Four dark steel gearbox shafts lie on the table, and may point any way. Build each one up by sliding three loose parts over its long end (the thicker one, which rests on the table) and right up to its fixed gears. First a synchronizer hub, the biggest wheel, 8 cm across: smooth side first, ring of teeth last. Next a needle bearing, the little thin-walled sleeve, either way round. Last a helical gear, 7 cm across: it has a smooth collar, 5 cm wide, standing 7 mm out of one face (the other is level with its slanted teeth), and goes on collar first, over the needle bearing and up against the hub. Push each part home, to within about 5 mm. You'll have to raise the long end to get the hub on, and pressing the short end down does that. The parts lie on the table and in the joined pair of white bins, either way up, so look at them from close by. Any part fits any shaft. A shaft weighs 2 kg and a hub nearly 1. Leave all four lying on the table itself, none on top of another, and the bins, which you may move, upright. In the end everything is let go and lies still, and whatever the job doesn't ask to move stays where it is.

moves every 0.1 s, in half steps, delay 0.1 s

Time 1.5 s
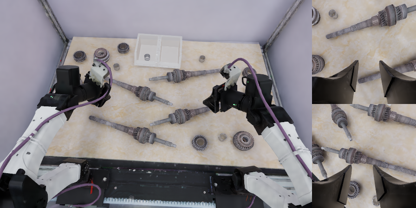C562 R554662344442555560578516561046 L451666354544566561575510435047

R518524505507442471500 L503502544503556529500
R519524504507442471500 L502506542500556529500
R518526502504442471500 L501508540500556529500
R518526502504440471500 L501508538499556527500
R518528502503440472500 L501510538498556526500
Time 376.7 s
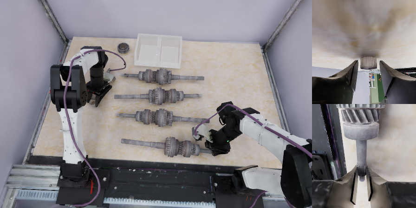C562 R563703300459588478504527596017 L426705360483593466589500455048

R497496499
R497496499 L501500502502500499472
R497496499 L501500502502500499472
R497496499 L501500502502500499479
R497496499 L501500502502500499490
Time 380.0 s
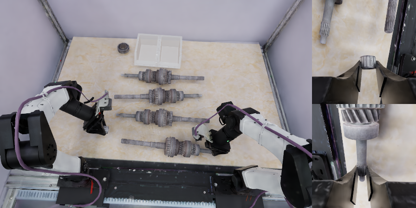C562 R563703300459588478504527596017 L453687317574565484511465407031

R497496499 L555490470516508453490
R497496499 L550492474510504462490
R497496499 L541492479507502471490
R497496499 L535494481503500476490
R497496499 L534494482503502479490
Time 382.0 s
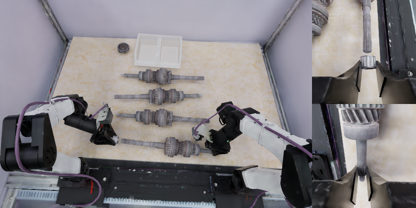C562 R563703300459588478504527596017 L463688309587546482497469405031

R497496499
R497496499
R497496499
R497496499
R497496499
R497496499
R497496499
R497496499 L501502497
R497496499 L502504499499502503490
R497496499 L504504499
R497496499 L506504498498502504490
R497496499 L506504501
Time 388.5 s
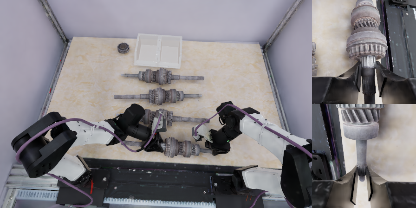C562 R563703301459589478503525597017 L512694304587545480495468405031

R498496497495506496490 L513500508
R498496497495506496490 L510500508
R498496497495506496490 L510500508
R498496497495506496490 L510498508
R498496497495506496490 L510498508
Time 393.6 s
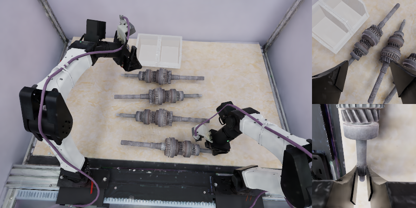C562 R563703301459589478503525597017 L481656389574552542557483420091

R498496497495506496490 L462504586512478507500
R498496497495506496490 L456504600514476507500
R498496497495506496490 L461504585513478505500
R498496497495506496490 L458510584512478507500
R498496497495506496490 L459512586512478507500
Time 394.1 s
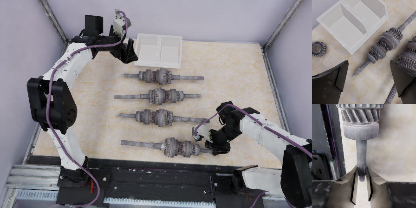C562 R563703301459589478503525597017 L474660402568553551566487426091

R498496497495506496490 L456512600513476505500
R498496497495506496490 L460510583513478505500
R498496497495506496490 L457518580511476505500
R498496497495506496490 L458520581512476507500
R498496497495506496490 L457520594515474504500
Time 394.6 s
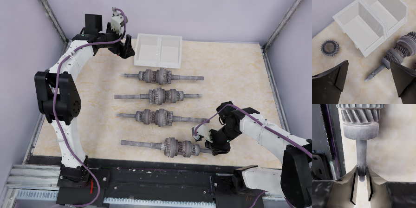C562 R563703301459589478503525597017 L470665414562553557572490431091

R498496497495506496490 L460516580513476505500
R498496497495506496490 L457526575511476505500
R498496497495506496490 L456526578512474507500
R498496497495506496490 L454526589514474507500
R498496497495506496490 L460520573513476505500
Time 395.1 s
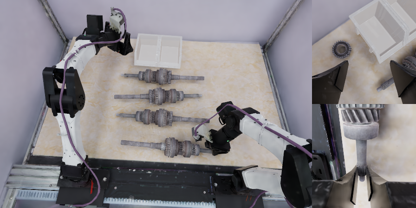C562 R563703301459589478503525597017 L465672426555553564578493438091

R498496497495506496490 L458526574512476504500
R498496497495506496490 L459524579515476504500
R498496497495506496490 L460520590518476505500
R498496497495506496490 L462516576518478505500
R498496497495506496490 L468524556511482505500
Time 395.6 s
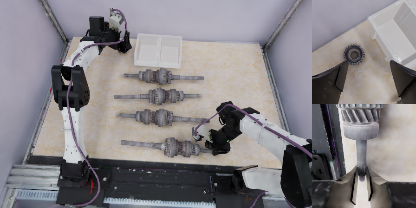C562 R563703301459589478503525597017 L461681438548551571584496446091

R498496497495506496490 L472522541509486503500
R498496497495506496490 L478514539509488503500
R498496497495506496490 L479514536509488503500
R498496497495506496490 L479512533509488503500
R498496497495506496490 L480508531509488503500
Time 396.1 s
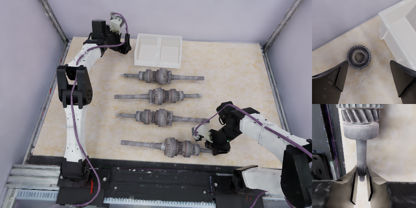C562 R563703301459589478503525597017 L459689442545552573586497449091

R498496497495506496490 L481502530509490503500
R498496497495506496490 L481500530509490503500
R498496497495506496490 L481500530509490503500
R498496497495506496490 L482502527507490503500
R498496497495506496490 L482498524507490503500
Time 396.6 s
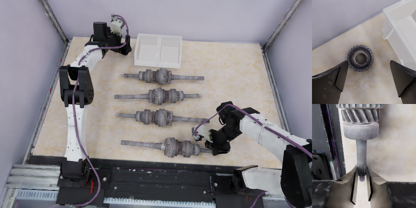C562 R563703301459589478503525597017 L459692443544552573586497450091

R498496497495506496490 L481494522507490503500
R498496497495506496490 L481490518507490503500
R498496497495506496490 L482488517507492503500
R498496497495506496490 L482488517507492503500
R498496497495506496490 L482488517507492503500
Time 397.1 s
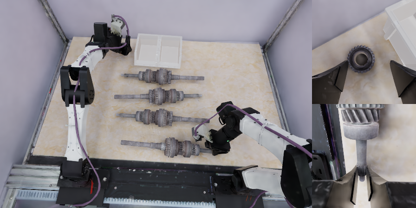C562 R563703301459589478503525597017 L458693444544552573587497450091

R498496497495506496490 L484490516507492503500
R498496497495506496490 L489492512507494503500
R498496497495506496490 L494498509
R498496497495506496490
R498496497495506496490
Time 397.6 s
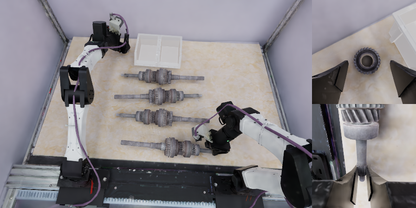C562 R563703301459589478503525597017 L456691446540550577589500454091

R498496497495506496490 L503504498
R498496497495506496490
R498496497495506496490 L503500498
R498496497495506496490 L503500498
R498496497495506496490
R498496497495506496490
R498496497495506496490 L502508499
R498496497495506496490 L501514502
R498496497495506496490 L501522504
R498496497495506496490 L502528506
R498496497495506496490 L503532508
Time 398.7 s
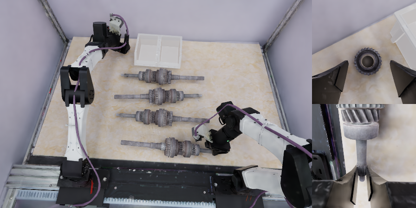C562 R563703301459589478503526597017 L456693447540550577589500454091

R498496497495506496490 L504526509
R498496497495506496490 L504508509
R498496497495506496490 L505500511
R498496497495506496490 L503498512
R498496497495506496490 L503500512
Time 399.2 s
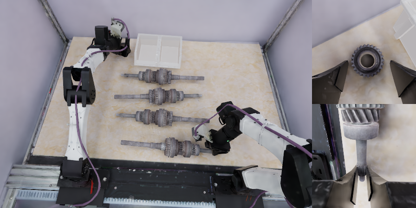C562 R563703301459589478503526597017 L456698447540551576589500454091

R498496497495506496490 L502508511
R498496497495506496490 L504514509
R498496497495506496490 L502512511
R498496497495506496490 L501504509
R498496497495506496490 L500498507
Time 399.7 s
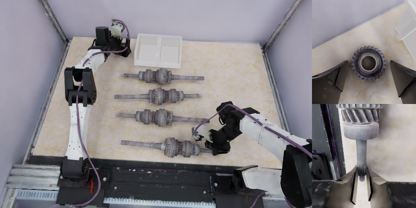C562 R563703301459589478503526597017 L456702449540551576589500454091

R498496497495506496490 L502492506
R498496497495506496490 L502490506
R498496497495506496490 L501492504
R498496497495506496490 L501492504
R498496497495506496490 L501494504
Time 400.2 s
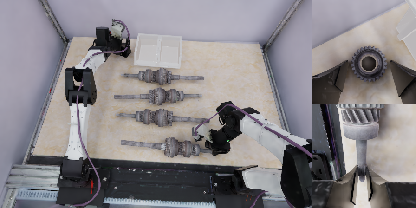C562 R563703301459589478503526597017 L456701449540551577589500454091

R498496497495506496490 L501494504
R498496497495506496490
R498496497495506496490
R498496497495506496490 L501508497
R498496497495506496490 L501508497
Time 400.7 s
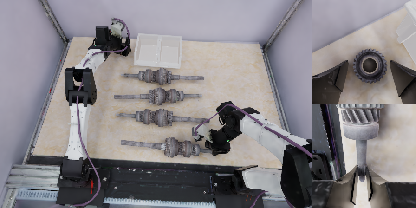C562 R563703301459589478503526597017 L456700450540549577589500454091

R498496497495506496490 L501506497
R498496497495506496490 L501506497
R498496497495506496490 L501506497
R498496497495506496490 L501506497
R498496497495506496490 L501504497
R498496497495506496490 L501506497497500499460
R498496497495506496490 L501504497497500499460
R498496497495506496490 L501504497497500499470
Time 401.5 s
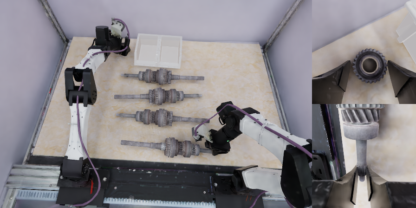C562 R563703301459589478503526597017 L456700450540549577589500454074

R498496497495506496490 L499504498498500501484
R498496497495506496490 L499504498498500501484
R498496497495506496490 L499504498498500501484
R498496497495506496490 L499490498501500502490
R498496497495506496490 L498476497504500499490
R498496497495506496490 L498462497506500498490
R498496497495506496490 L498450497509500499490
R498496497495506496490 L498436494509500499490
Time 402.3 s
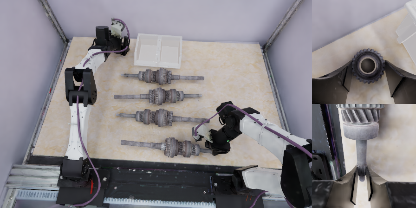C562 R563703301459589478503526597017 L456700450540549578589500454067

R498496497495506496490 L498424494512500499490
R498496497495506496490 L497414492512500499490
R498496497495506496490 L497402492513500498490
R498496497495506496490 L499388496516502499490
R498496497495506496490 L502372499518502498490
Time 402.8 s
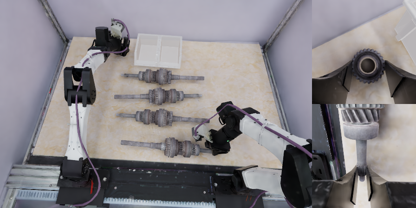C562 R563703301459589478503526597017 L456700448540550577589499455067

R498496497495506496490 L500346500528504498490
R498496497495506496490 L501346504528504498490
R498496497495506496490 L501348509529504497490
R498496497495506496490 L502348518532504498490
R498496497495506496490 L502354518532504498490
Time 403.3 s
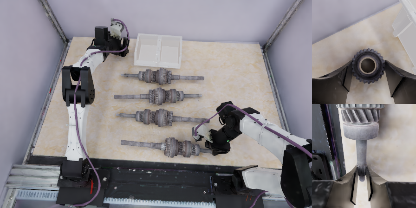C562 R563703301459589478503526597017 L456699445540552576589498455067

R498496497495506496490 L503354519532504498490
R498496497495506496490 L503354519534504496490
R498496497495506496490 L503358519532506498490
R498496497495506496490 L505344514537508497490
R498496497495506496490 L494368485530510499490
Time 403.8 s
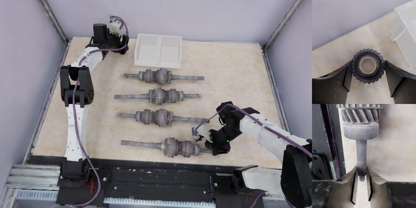C562 R563703301459589478503526597017 L456691446540549578589500454067

R498496497495506496490 L486406451522512500490
R498496497495506496490 L478450435512510499490
R498496497495506496490 L470482431506508501490
R498496497495506496490 L467498430504508502490
R498496497495506496490 L467506423501510502490
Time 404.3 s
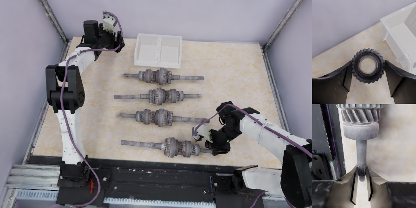C562 R563703301459589478503526597017 L453679436544542579587503450067

R498496497495506496490 L479498444503508501490
R498496497495506496490 L480488446507510500490
R498496497495506496490 L481484443508510502490
R498496497495506496490 L478494425506512501490
R498496497495506496490 L482494442503510501490
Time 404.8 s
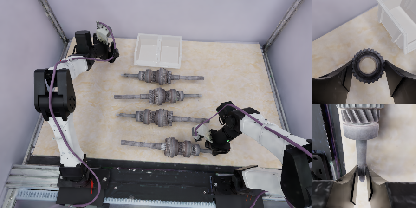C562 R563703301459589478503526597017 L447681422546545577585502448067

R498496497495506496490 L481498443503510501490
R498496497495506496490 L480504439503510501490
R498496497495506496490 L478516418500512500490
R498496497495506496490 L482514435497510499490
R498496497495506496490 L482510437500512500490
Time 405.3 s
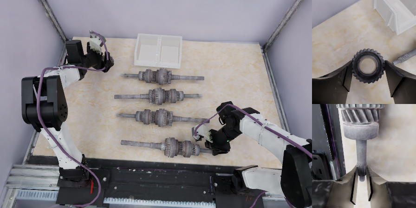C562 R563703301459589478503526597017 L442682408548546575584502445067

R498496497495506496490 L482510435500512500490
R498496497495506496490 L482522413497514499490
R498496497495506496490 L486522430494512499490
R498496497495506496490 L487520431494514499490
R498496497495506496490 L487522427494514499490
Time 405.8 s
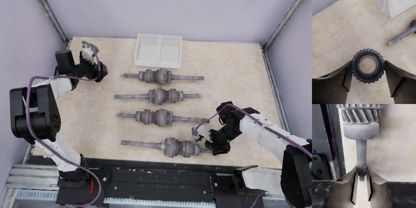C562 R563703301459589478503526597017 L436682396549545574582504443067

R498496497495506496490 L487534405491516497490
R498496497495506496490 L490534417488514496490
R498496497495506496490 L491536419488514496490
R498496497495506496490 L492538416488516496490
R498496497495506496490 L489546399487516495490
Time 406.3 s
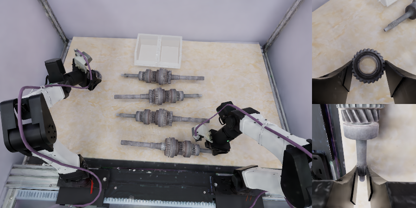C562 R563703301459589478503526597017 L431682384550545574580507441067

R498496497495506496490 L495544414486514493490
R498496497495506496490 L484538424492512496490
R498496497495506496490 L475536428499510498490
R498496497495506496490 L476536432501508497490
R498496497495506496490 L487554439493506493490
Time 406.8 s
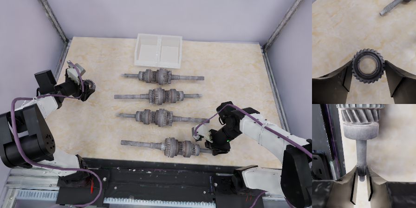C562 R563703301459589478503526597017 L422684371549545575580512441067

R498496497495506496490 L510562454488510489490
R498496497495506496490 L523570463484512487490
R498496497495506496490 L526564468484512484490
R498496497495506496490 L525566469482510483490
R498496497495506496490 L525566469482508483490
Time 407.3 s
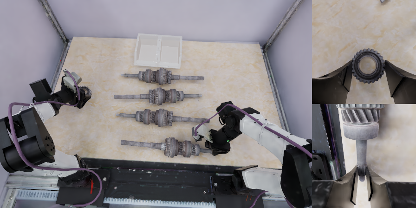C562 R563703301459589478503526597017 L420688367548546574579513441067

R498496497495506496490 L522566468482506483490
R498496497495506496490 L522564468480506482490
R498496497495506496490 L520562469480506482490
R498496497495506496490 L520560469480506482490
R498496497495506496490 L522560468482508483490
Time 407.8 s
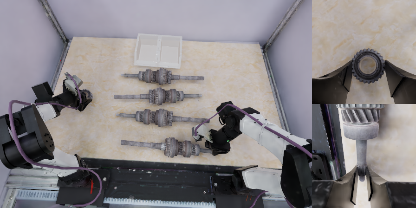C562 R563703301459589478503526597017 L420692365549547573580510441067

R498496497495506496490 L524558467482508483490
R498496497495506496490 L525554469483508482490
R498496497495506496490 L526548470483508482490
R498496497495506496490 L525544473483508482490
R498496497495506496490 L525542473483508482490
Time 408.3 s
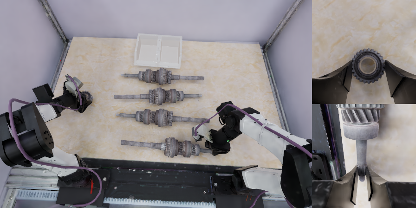C562 R563703301459589478503526597017 L420695364549548573580510440067

R498496497495506496490 L526542475483508482490
R498496497495506496490 L526542475483506482490
R498496497495506496490 L524538474484506484490
R498496497495506496490 L519528478487504487490
R498496497495506496490 L513514484492502491490
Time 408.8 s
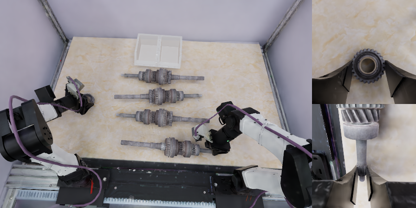C562 R563703301459589478503526597017 L422698363552549570579503438067

R498496497495506496490 L508506490496502493490
R498496497495506496490 L504504495
R498496497495506496490 L502502496
R498496497495506496490
R498496497495506496490
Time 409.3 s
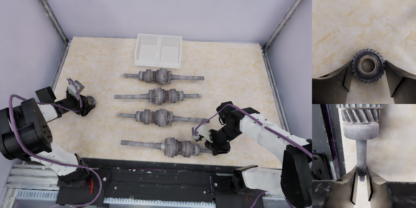C562 R563703301459589478503526597017 L423700361555549568578499437067

R498496497495506496490
R498496497495506496490
R498496497495506496490 L498500501501500502520
R498496497495506496490 L500500500501500502520
R498496497495506496490 L498500501499500503518
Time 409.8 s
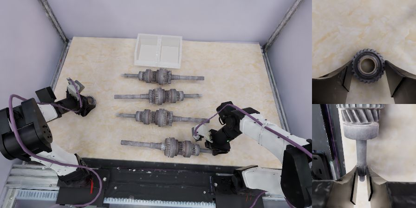C562 R563703301459589478503526597017 L424699361556547568577499437085

R498496497495506496490 L496504501
R498496497495506496490 L494506499498496504500
R498496497495506496490 L494506499498496504500
R498496497495506496490 L493506500498496504500
R498496497495506496490 L494508494482496512500
R498496497495506496490 L493510490469494521500
R498496497495506496490 L490506485457492529500
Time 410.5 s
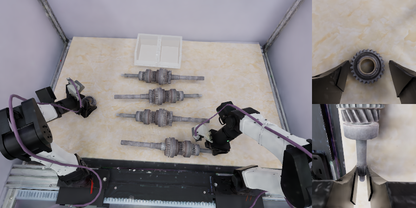C562 R563703301459589478503526597017 L424700361555550567578498437086

R498496497495506496490 L488498486454494536500
R498496497495506496490 L484498484456494532500
R498496497495506496490 L483504478459494528500
R498496497495506496490 L483508475462494526500
R498496497495506496490 L487506477464496525500
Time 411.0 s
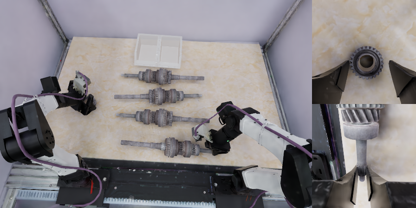C562 R563703301459589478503526597017 L423700359544571554579497439086

R498496497495506496490 L489502483461498529500
R498496497495506496490 L489498491459498532500
R498496497495506496490 L489500491454498536500
R498496497495506496490 L489508483450496536500
R498496497495506496490 L487510477447494536500
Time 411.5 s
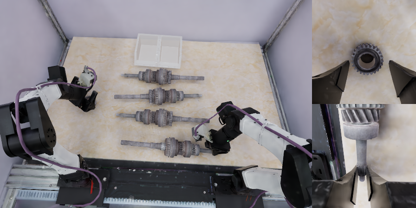C562 R563703301459589478503526597017 L423698360531586540578500438086

R498496497495506496490 L485508474445492537500
R498496497495506496490 L485506474446492539500
R498496497495506496490 L486502473448492540500
R498496497495506496490 L486502473448492540500
R498496497495506496490 L485498474448492540500
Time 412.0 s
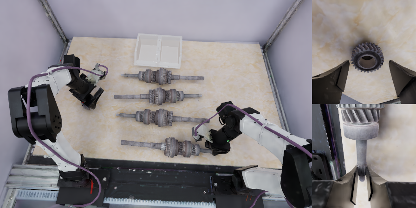C562 R563703301459589478503526597017 L423699360511599513578499437086

R498496497495506496490 L483500475448494540500
R498496497495506496490 L484500472449494542500
R498496497495506496490 L485502467447494543500
R498496497495506496490 L485502464445494544500
R498496497495506496490 L486502473456496535500
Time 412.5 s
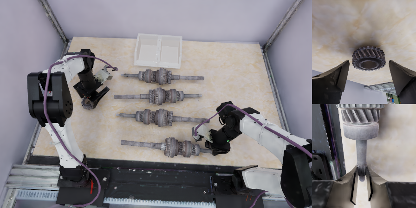C562 R563703301459589478503526597017 L423701361494599491578499438086

R498496497495506496490 L488502479466496528500
R498496497495506496490 L489498483476498521500
R498496497495506496490 L492494491481498518500
R498496497495506496490 L495498496482500517500
R498496497495506496490 L498502497484500516500
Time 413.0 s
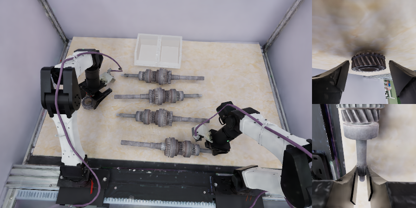C562 R563703301459589478503526597017 L422703361484596478579499438086

R498496497495506496490 L497502492484500516500
R498496497495506496490 L495496489487500513500
R498496497495506496490 L494492487489500512500
R498496497495506496490 L492490488490500510500
R498496497495506496490 L494490487490500510500
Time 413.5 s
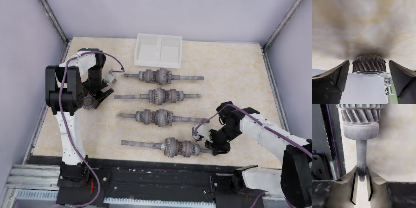C562 R563703301459589478503526597017 L423705361481595475578499438086

R498496497495506496490 L494490487490500510500
R498496497495506496490 L495494489491500508500
R498496497495506496490 L497498488493500507500
R498496497495506496490 L497500492495498503500
R498496497495506496490 L498498497
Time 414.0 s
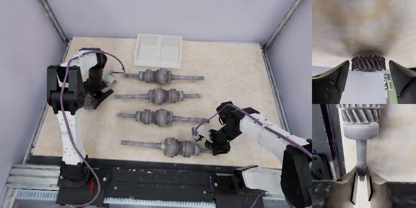C562 R563703301459589478503526597017 L422704360478593472578500438086

R498496497495506496490
R498496497495506496490
R498496497495506496490
R498496497495506496490
R498496497495506496490 L499500503502500499464
